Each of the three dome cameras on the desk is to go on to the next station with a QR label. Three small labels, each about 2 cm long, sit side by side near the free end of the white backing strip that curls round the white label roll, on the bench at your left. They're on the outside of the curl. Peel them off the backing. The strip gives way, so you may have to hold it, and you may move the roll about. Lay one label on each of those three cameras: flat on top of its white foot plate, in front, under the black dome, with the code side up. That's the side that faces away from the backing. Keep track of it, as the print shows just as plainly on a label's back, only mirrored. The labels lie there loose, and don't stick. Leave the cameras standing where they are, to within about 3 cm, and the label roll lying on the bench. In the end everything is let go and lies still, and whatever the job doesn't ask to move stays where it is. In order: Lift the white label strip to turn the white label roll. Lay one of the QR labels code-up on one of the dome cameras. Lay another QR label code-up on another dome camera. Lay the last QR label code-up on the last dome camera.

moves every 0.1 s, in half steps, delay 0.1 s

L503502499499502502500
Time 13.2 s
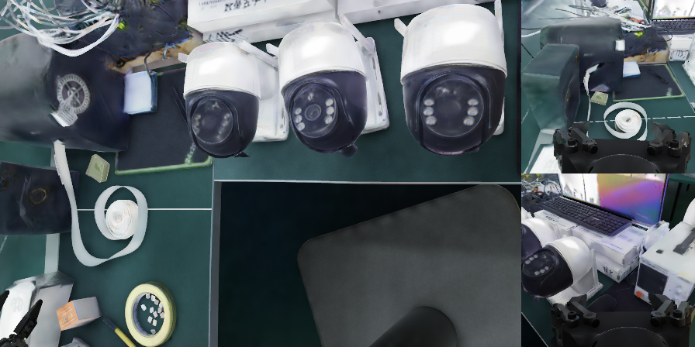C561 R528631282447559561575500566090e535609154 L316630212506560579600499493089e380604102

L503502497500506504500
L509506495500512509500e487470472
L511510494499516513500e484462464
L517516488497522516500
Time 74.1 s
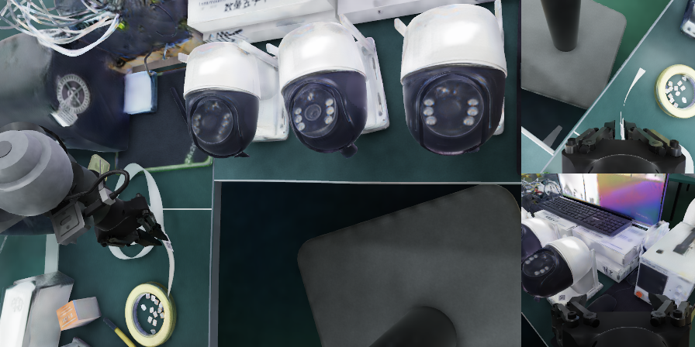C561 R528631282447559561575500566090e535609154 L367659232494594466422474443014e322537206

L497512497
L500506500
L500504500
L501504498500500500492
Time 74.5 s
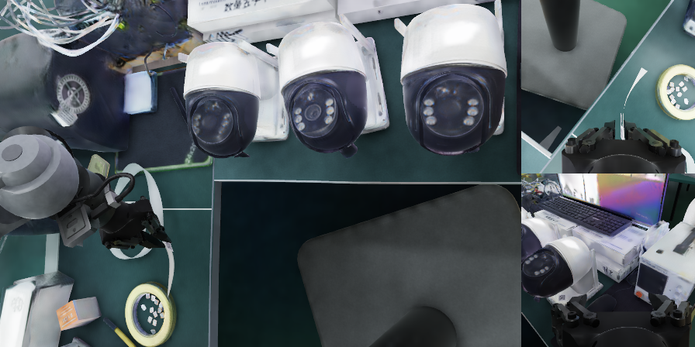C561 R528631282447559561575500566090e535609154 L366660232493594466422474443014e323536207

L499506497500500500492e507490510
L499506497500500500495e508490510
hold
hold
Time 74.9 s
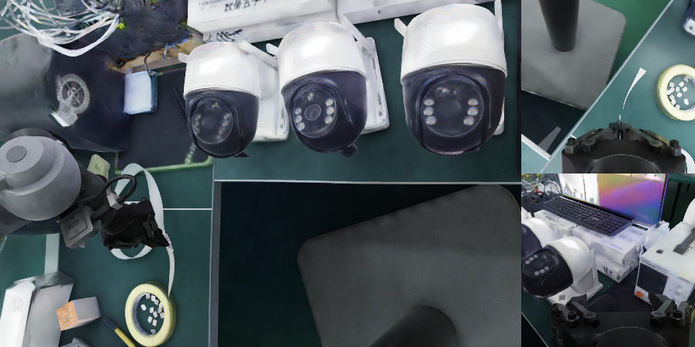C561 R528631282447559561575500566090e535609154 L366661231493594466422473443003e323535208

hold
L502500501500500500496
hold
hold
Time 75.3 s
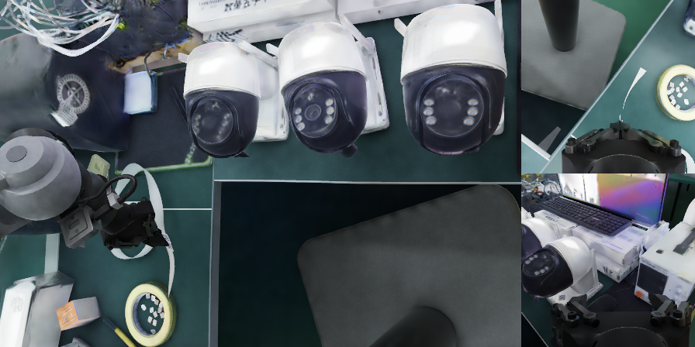C561 R528631282447559561575500566090e535609154 L366661231493594466422474443000e323534208

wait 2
L500500500504498495500
L502500501509496491500
L501500498515494482500
L505500498520494476500
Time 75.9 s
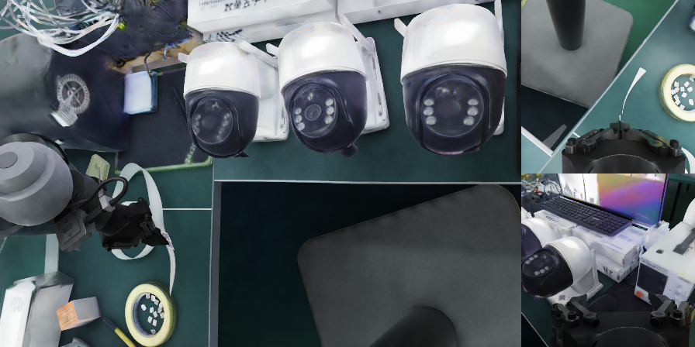C561 R528631282447559561575500566090e535609154 L367661232501596472422483440000e319534201

L503498497521494472500
L506498496521494472500
L503494499521494474500
L504492502522496475500
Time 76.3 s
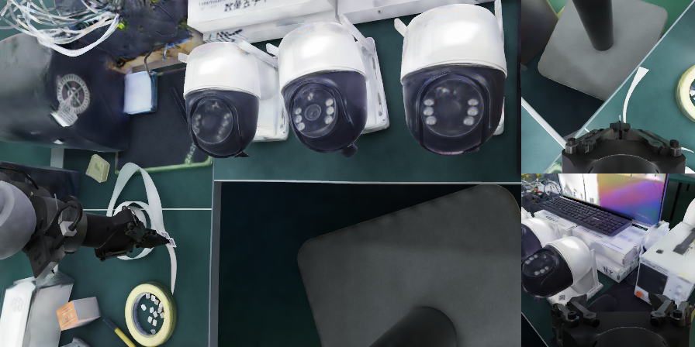C561 R528631282447559561575500566090e535609154 L367661233521597489424509435000e312535183

L502486510524500482500
L503480512521504488500
L506478516518506489500
L502478519518504489500e495514443
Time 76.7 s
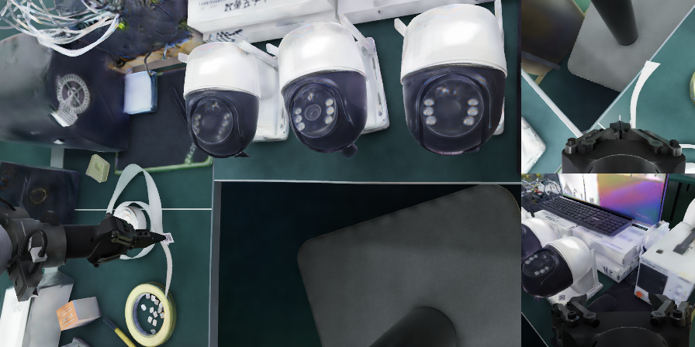C561 R528631282447559561575500566090e535609154 L367658235532595503426527439000e309537168

L502476521520506489500e496514441
L503478517520506489500
L503486508511504494500
L501488507511504494500
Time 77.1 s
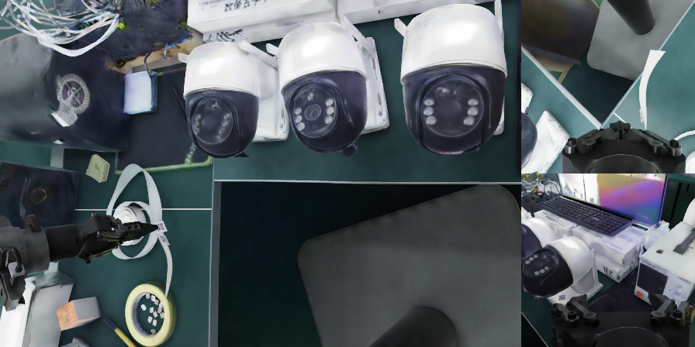C561 R528631282447559561575500566090e535609154 L367654239537592514426538445000e308539159

L504480515519506491500
L501478516520504489500
L503482512516504490500
L501486512514504493500
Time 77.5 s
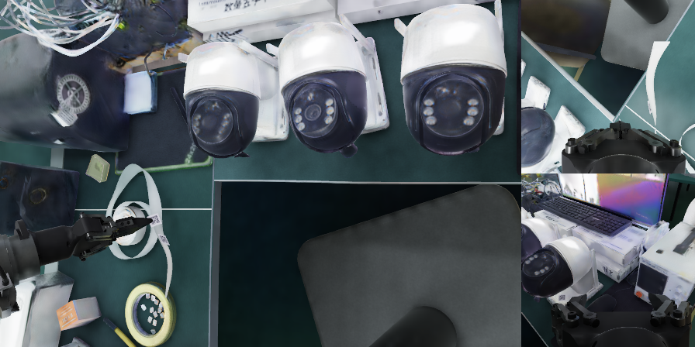C561 R528631282447559561575500566090e535609154 L367650243544586525427551454000e308540152

L498494505508502497500
L501498498
hold
hold
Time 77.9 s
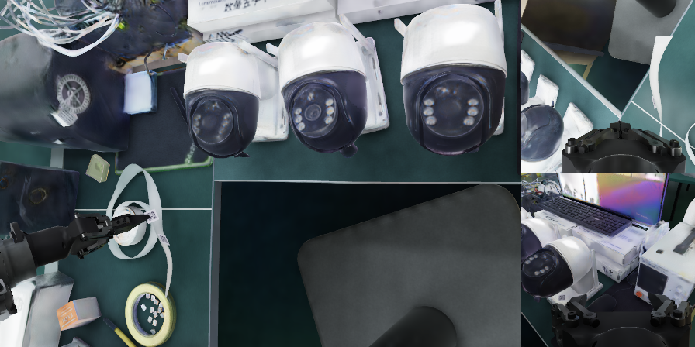C561 R528631282447559561575500566090e535609154 L367649244546584528428553456000e308540150

L507504503502498496500
L514506508505496494500
L517510512506494492500
L520512514507492490500
L520514514507492490500
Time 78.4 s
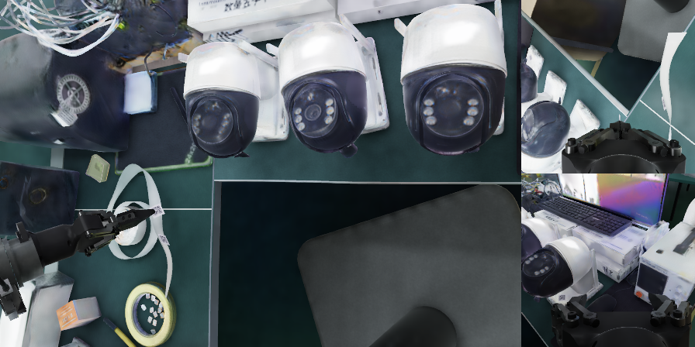C561 R528631282447559561575500566090e535609154 L370649247549581533432559456000e308541151

L521516512507492490500
L513512506502494495500
L514512504502496495500
L518510513506492492500
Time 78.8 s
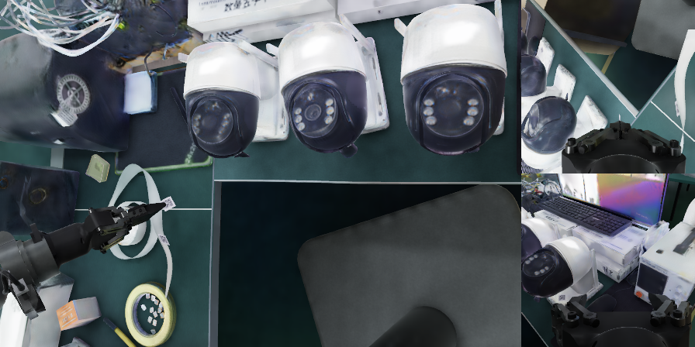C561 R528631282447559561575500566090e535609154 L374651250552576540439565456000e308542153

L521514512507492490500
L522516510508492488500
L516514509506492492500
L519514507503494493500
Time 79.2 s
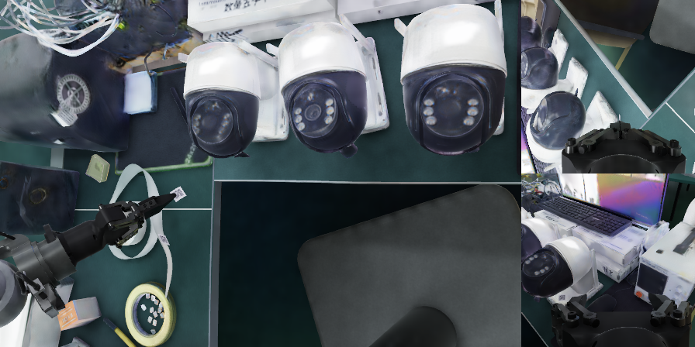C561 R528631282447559561575500566090e535609154 L378654253554569548447573456000e308544156

L524512511506494492500
L524514509506494492500
L525516507504494491500
L524514509506494492500
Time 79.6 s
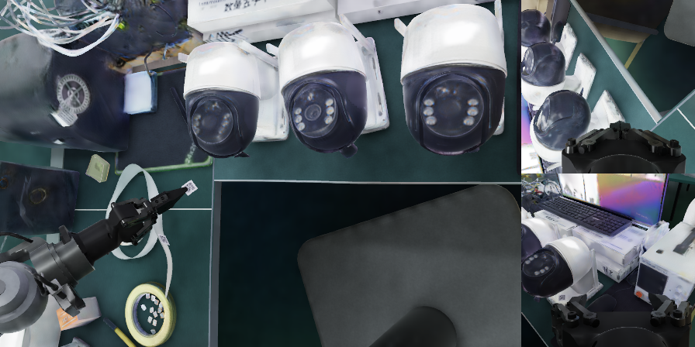C561 R528631282447559561575500566090e535609154 L382655256556563553453577458000e308546159

L514510504504496495500e502518505
L517510501502498496500
L522508506504498495500
L529508504505498494500
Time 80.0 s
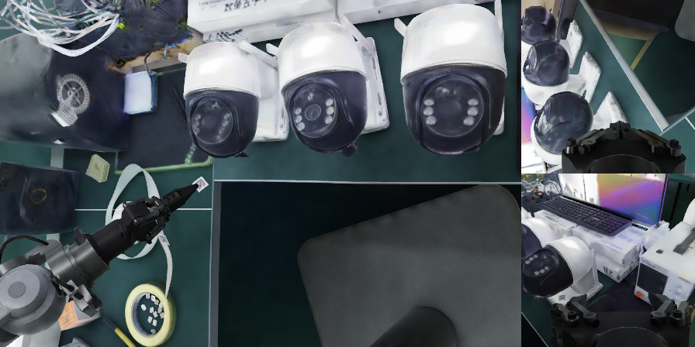C561 R528631282447559561575500566090e535609154 L387657257557559557458581459000e309550163

L528510502502496495500
L529510504502496495500
L531508503505498494500
L527510504504498495500
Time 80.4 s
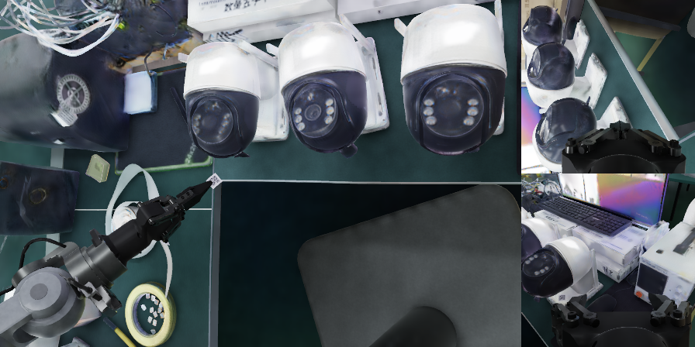C561 R528631282447559561575500566090e535609154 L393658259558554561462584461000e309553167

L525512503503498497500
L528508502504498495500
L529508500
L528510502502500496500
